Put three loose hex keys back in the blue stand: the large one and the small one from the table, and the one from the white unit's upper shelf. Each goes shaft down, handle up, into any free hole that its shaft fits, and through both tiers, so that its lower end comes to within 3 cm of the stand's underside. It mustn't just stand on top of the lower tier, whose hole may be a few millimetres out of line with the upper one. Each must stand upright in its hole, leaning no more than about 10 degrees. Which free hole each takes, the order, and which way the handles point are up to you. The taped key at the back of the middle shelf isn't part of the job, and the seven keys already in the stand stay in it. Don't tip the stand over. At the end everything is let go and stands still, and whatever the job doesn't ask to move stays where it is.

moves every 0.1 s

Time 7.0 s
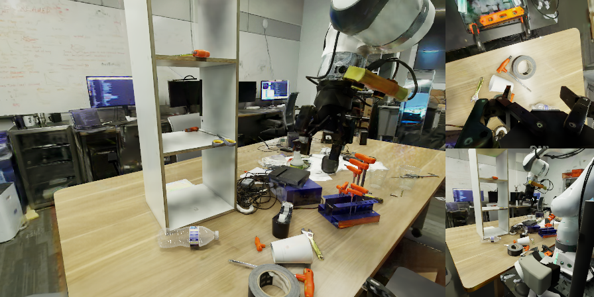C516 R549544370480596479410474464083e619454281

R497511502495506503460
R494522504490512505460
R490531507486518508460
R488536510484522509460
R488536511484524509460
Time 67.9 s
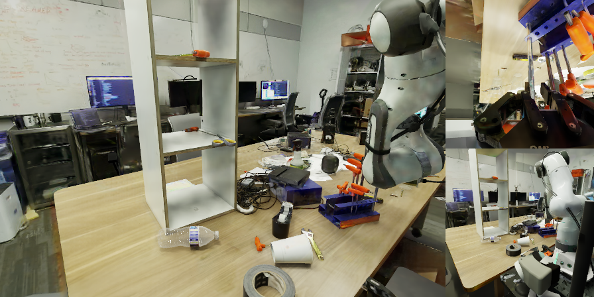C516 R649587456536570561414500551022e588471355

hold
hold
hold
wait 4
R501501501497500500500
R502502504495500501500
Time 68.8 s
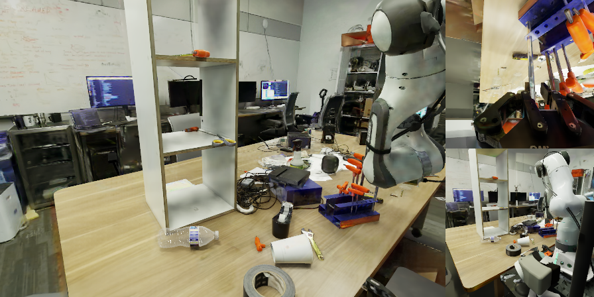C516 R649587456536571561414499551022e588471355

R502501505495500501500
R503500507494500501500
R502500507494500501500
R501501506495500501500
R500502504496500501500
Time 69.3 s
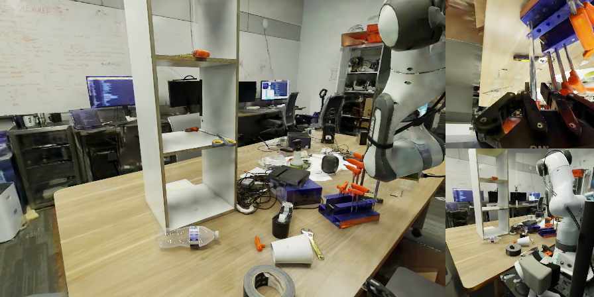C516 R650586458535574558414501550022e591469354

R499502502497500500500
R499502502
R499502502
R499502502
R499501502
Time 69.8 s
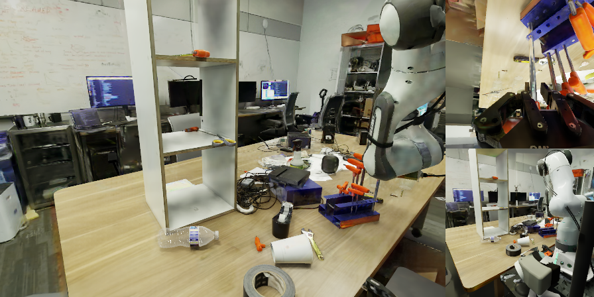C516 R650587458534575557414501551022e591469354

R499501502
hold
hold
hold
hold
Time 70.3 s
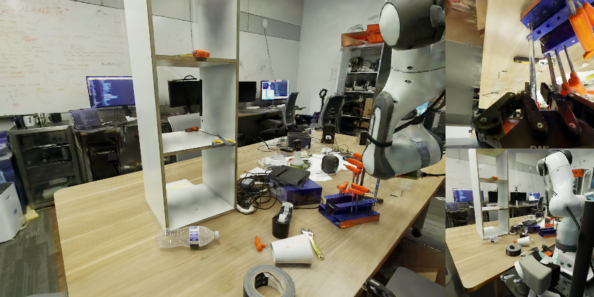C516 R650587458534575556414502550022e591469354

R500499501500500500478
R500500501500500500478
R500500500500500500481
R501500500501500500489
R500499500501501501490
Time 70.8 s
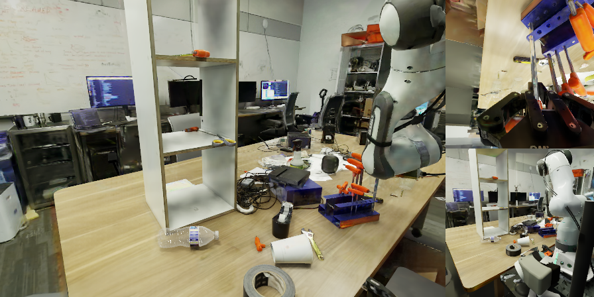C516 R650587459534576556413503550011e591469354

R500499500501501501490
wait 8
R499498498502500499490
R498498497503500498490
R497497495505500497490
R496497493506499496490
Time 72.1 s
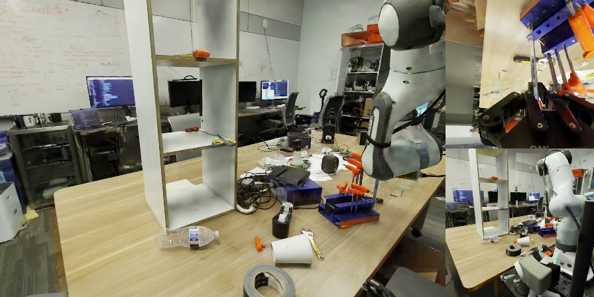C516 R650587458535574557414501551011e590469354

R495498494506499495490
R494499494506498495490
R495501496504498495490
R496503497503498496490
R497505498502498497490
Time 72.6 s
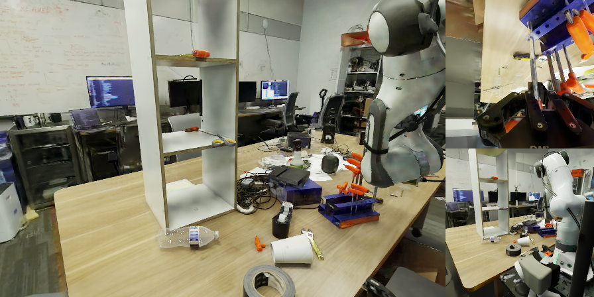C516 R649587456537570561414500551011e587471355

R498507498501499497490
R499508498
R499510498
R499509499
R499508499
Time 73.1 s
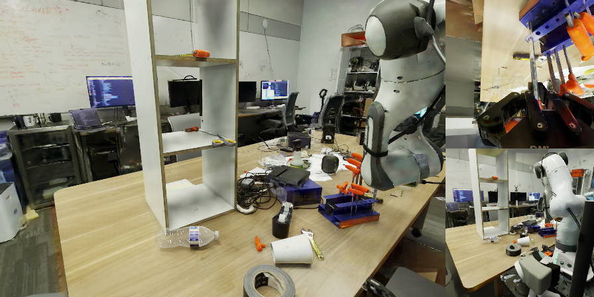C516 R649588456537569562414500551011e586472356

R499507499
R499506499
R499506499
R500505499
R500503499
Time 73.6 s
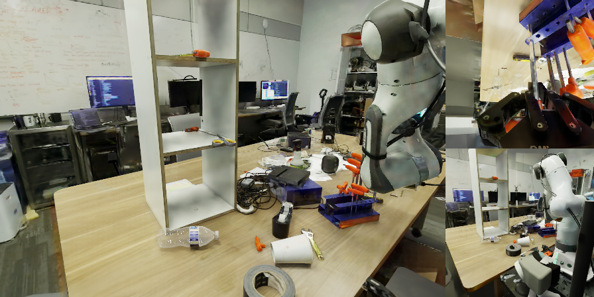C516 R648589456537569562414501551011e585474357

hold
R501499500
R502497500
R502497500
R502497500
R502498500
R501498500
hold
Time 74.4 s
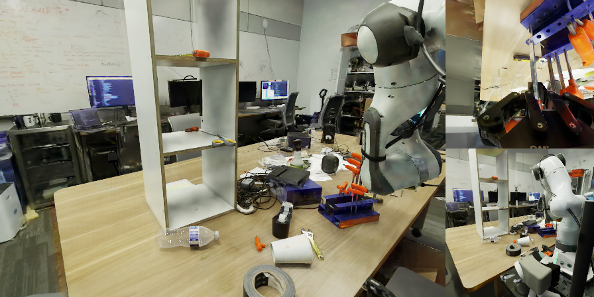C516 R648590456538569562414502551011e584474358

R501499500499499500518
R501500500499499500518
R499500497499499500517
R496501495499499501509
R489500483
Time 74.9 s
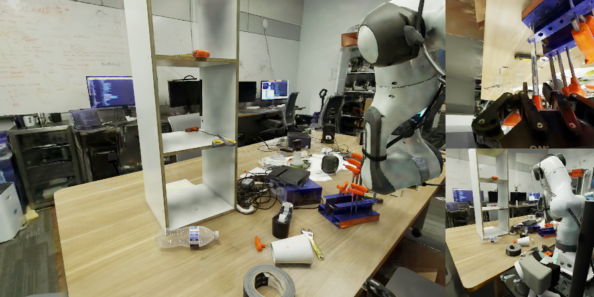C516 R649589456539568562414502551028e583474357

R483497472
R480488465
R478479463
R480470467
R483465470
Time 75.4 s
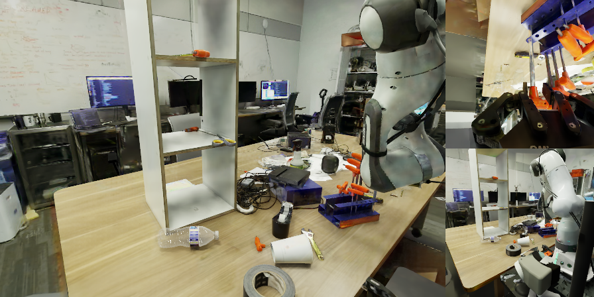C516 R645581449540566563414502551028e580468349

R485465472496499502500
R485466473495499502500
R485480478495498503500
R486495483495497503500
R490506487495497503500
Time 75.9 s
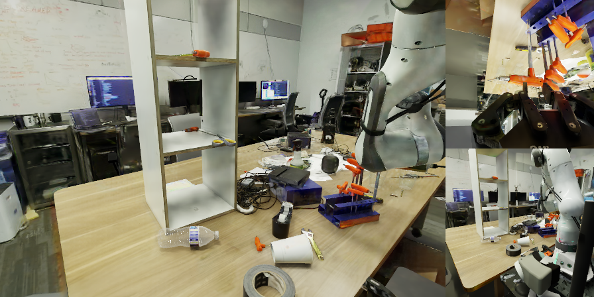C516 R641569444539567563414502552028e579460335

R496508490496498502500
R497507493497498501500
R496506495497498501500
R496504497497499501500
R496503498
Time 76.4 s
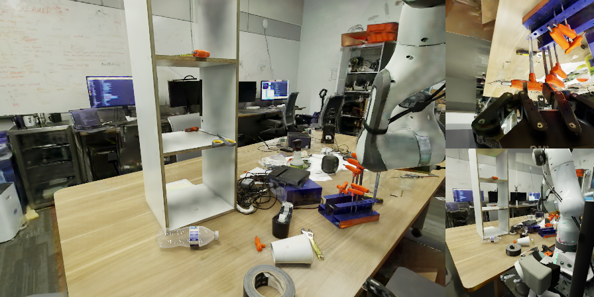C516 R641571442538569562414502551028e581459334

R496501500
R498500501
hold
hold
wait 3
R492478494499505505500
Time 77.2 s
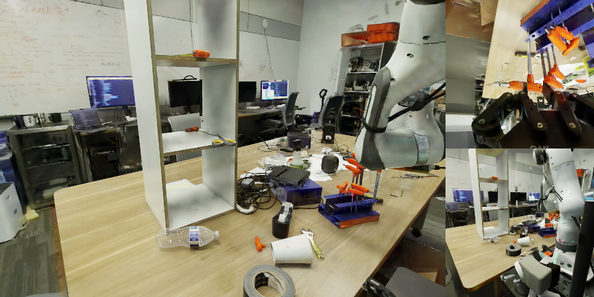C516 R640571441537570561414502551028e581458332

R483457487498511510500
R472438481497515516500e463490416
R461424477496517521500e452497401
R464432481498514518500e458500415
R460418481499516520500e449510412
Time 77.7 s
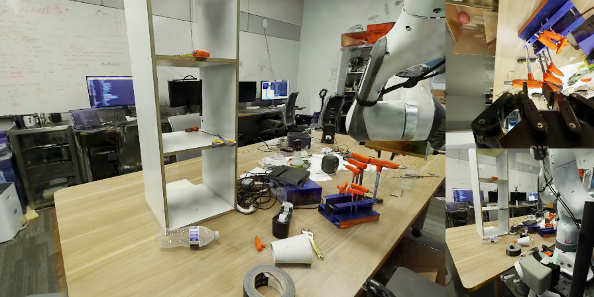C516 R635561436533579551422493562028e573456316

R467427488502512514500e456512430
R467421488502514513500
R468424484501516513500
R467423481500518516500
R462420482500519517500
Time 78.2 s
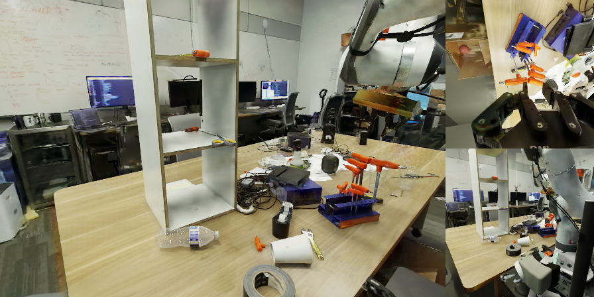C516 R620538430520588544435479573028e561460296

R458421483499519518500
R454425484499518519500
R452428485499518520500
R451431486498517520500
R450433487498517520500
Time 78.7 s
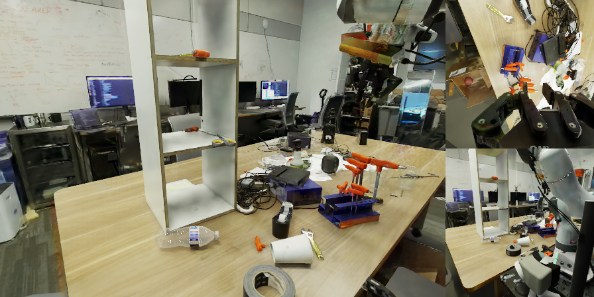C516 R600515424502593538455467583028e556464287

R449434488497517520500
R448435489497517519500
R446437489497517519500
R445438490496516519500
R443440492496516519500
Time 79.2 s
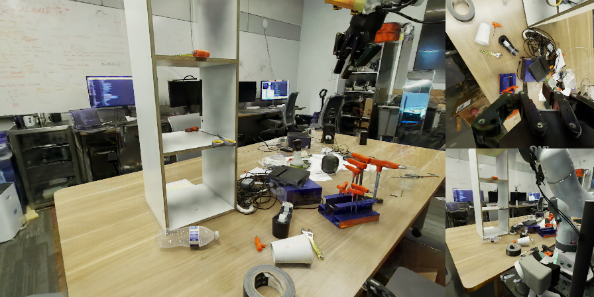C516 R577495420482592535476462589028e557464285

R442441494495516518500
R441443498495516518500
R439445501494516518500
R445453505494514516500
R451461508494513514500
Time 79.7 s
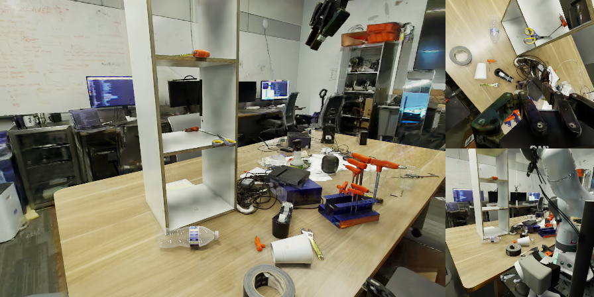C516 R554477418466587534495462592028e559463285

R456467511494512512500
R468475510495510509500
R468478513495510508500
R466479516495511509500
R460479519494511510500
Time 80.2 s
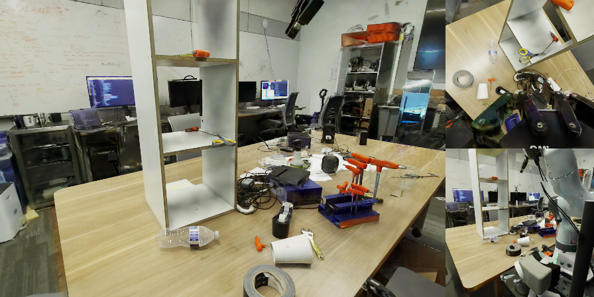C516 R540470421456584532505467594028e562460289

R469481518496511507500
R469483524496511507500
R467485529497512508500
R461486533496512509500
R469488529497511507500
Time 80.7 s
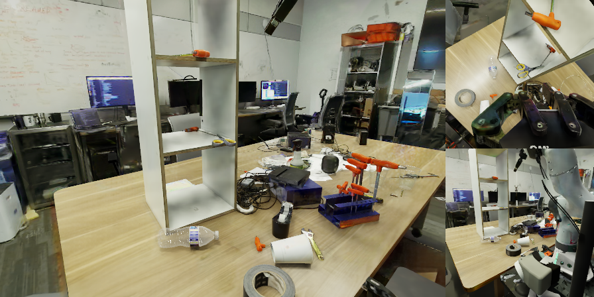C516 R526468427449581531513472595028e563459295

R468488528496511508500e500498525
R466487529496512509500e500499525
R461487532496512509500
R468490528497511507500
R466491527496511507500
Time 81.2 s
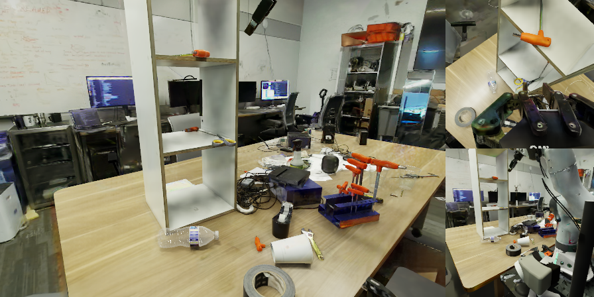C516 R514467434443576530521478595028e564458302

R464491527495511509500
R459492529495511510500
R467492525495510508500
R466494525495510508500
R464494525494511508500
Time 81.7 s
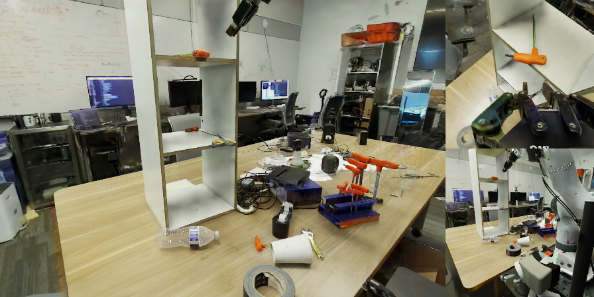C516 R500466441437572530527485595028e564459310

R460496527494511509500
R467498524495510507500
R471500523495510506500
R475501522495510505500
R477502522495510504500
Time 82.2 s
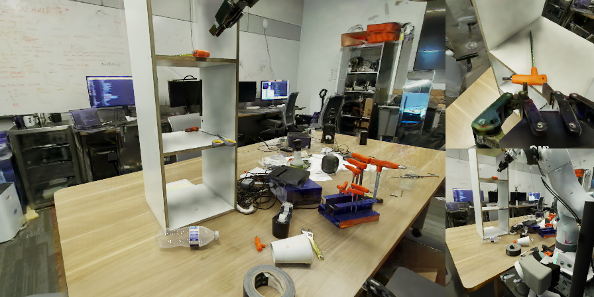C516 R488465445431566528531493595028e562461317

R480504522496509503500
R483506521496510502500
R486508521497510501500
R488509520497510500500
R489510520497509500500
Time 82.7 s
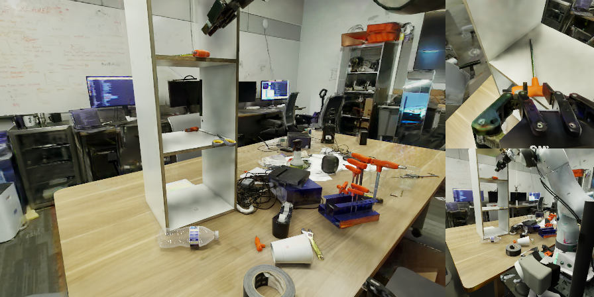C516 R483464447428564527532497595028e561462321

R489510520497509500500
R490511521497509500500
R492511520497509499500
R495511519497509498500
R497511518498509498500
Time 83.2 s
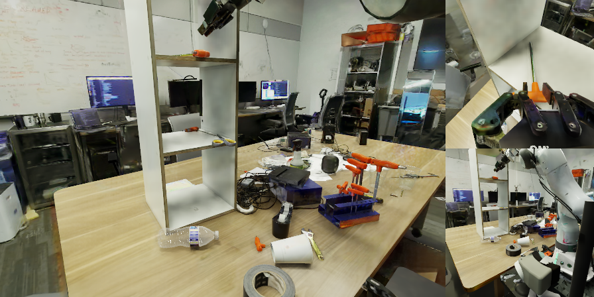C516 R480464449427563527533498594028e560464323

R498511516498509498500
R499511515498509498500
R499511516498509498500
R499510514498508498500
R500508510498506498500
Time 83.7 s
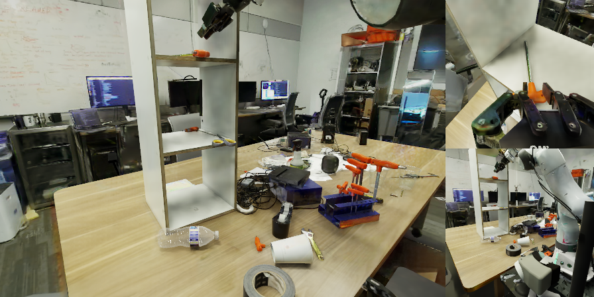C516 R480466452429564530538499592028e558465324

R500504506499503499500
R501500502
R502498499
R502497498
R502498498
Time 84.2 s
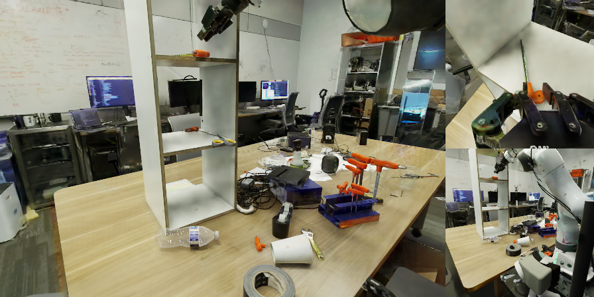C516 R480467454430564532540499591028e557466325

R502499497
R501499497
R501499497
R501500497
R501500497
R500501497
R500502497
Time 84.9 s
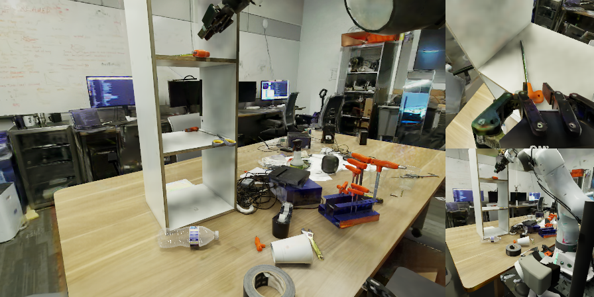C516 R480466453430564531540499592028e558466325

R500502497
R500502498
R500502498
R501502499
R501502499
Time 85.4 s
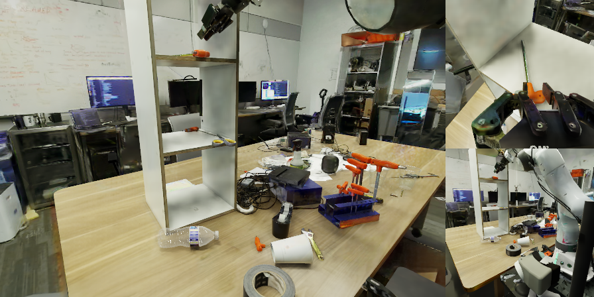C516 R480466453430564531540499592028e558465324

R501502500
hold
hold
hold
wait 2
R487506503500497500500
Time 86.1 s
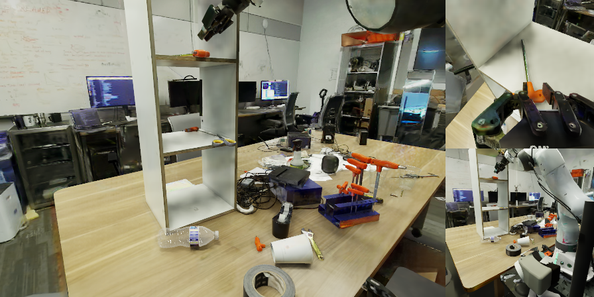C516 R480467453430564531540499592028e558466325

R474512506500495500500
R466515509500494500500
R470512512500495500500
R473513514500496500500
R476514515
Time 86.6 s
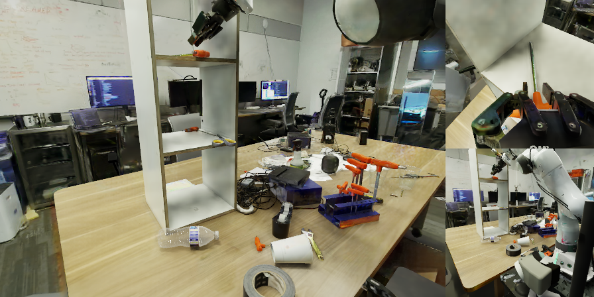C516 R471471453427564525533501594028e556468329

R478515514501498499500
R482513513
R485513511
R488513511
R489513511
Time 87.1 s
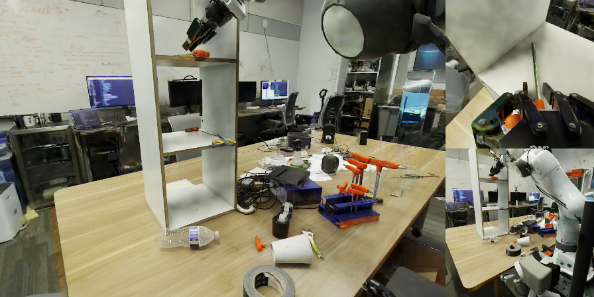C516 R467475454428565524531500595028e554471332

R491511511
R492510511
R492510512
R493510512
R493510512
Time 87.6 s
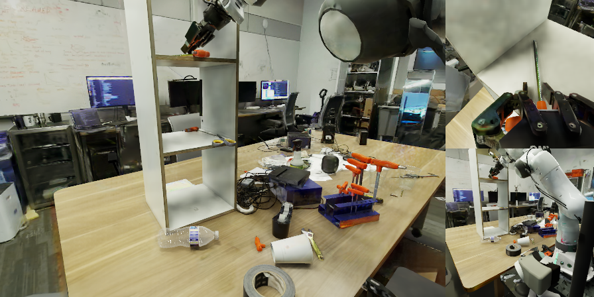C516 R465477454428565524531500595028e553472332

R494509512
R495509512
R495508511
R495507511
R495507511
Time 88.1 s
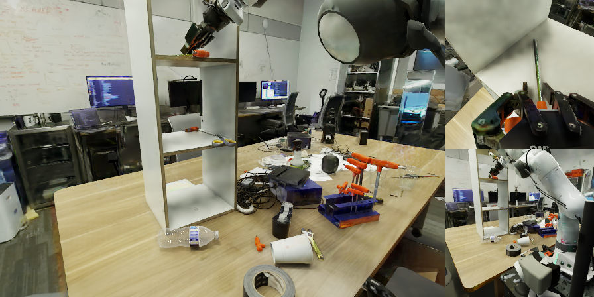C516 R465478455428565523531500595028e553473333

R495506511
R495506511
R496506511
R497503509
R498500506
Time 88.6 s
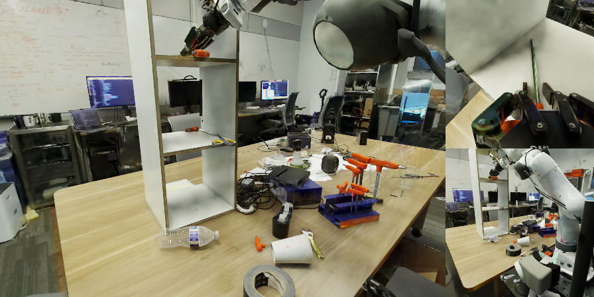C516 R464480457427564524531500595028e552474334

R499499503
hold
hold
hold
hold
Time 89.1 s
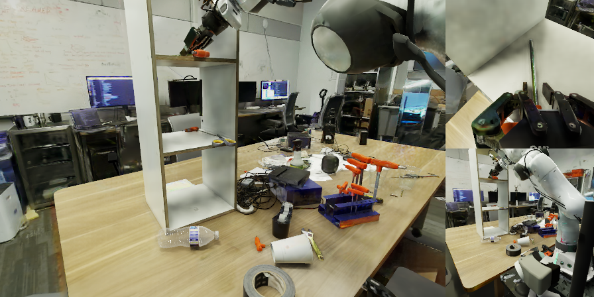C516 R464480458428564525532499595028e552475335

hold
R501500499
R501501499
hold
hold
hold
hold
hold
hold
hold
R500502499
R500501499
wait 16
R500501499500499500472
R500501499500499500472
R500501499500499500475
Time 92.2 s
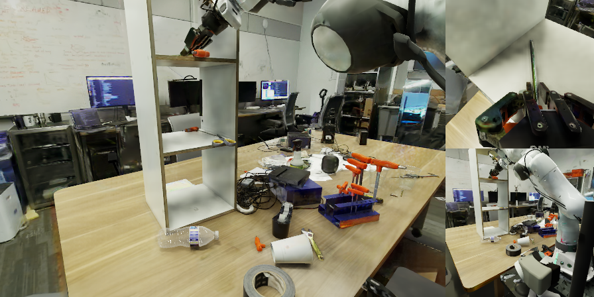C516 R464479457427564525532499595013e552474334

R501502500500499500484
R502502501500499500491
R502502501500499500491
R502502501500499500491
R502502501
R502502501
R502502501
R502502501
R502502501
R502502501
R502502501
R502502501
R502502501
R502502501
R502502501
R502502501
R510487494
R519472486
R530471477
R537471467
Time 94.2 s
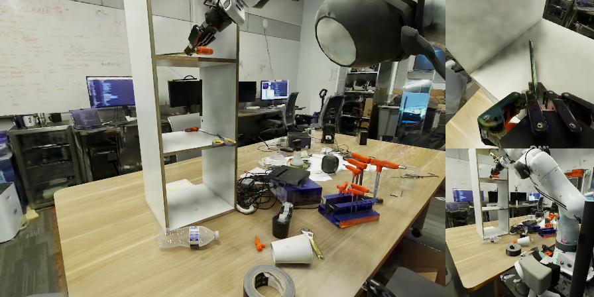C516 R468477456429565526533499594009e553472331

R540476460
R541482457499497501491
R542486458499497502491
R541488461499497502491
R540487464500498503491
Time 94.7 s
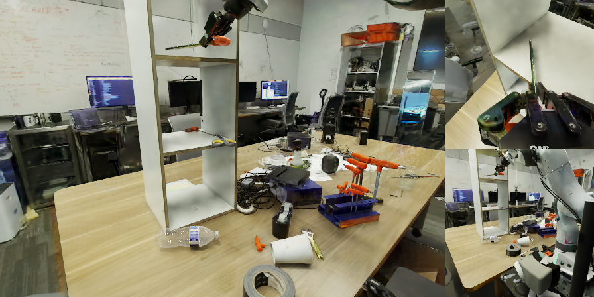C516 R482473442429566524533500594009e560462314

R540487466501498503491
R538485468502498503491
R538484469502499503491
R538484470503499502491
R536483471503499501491
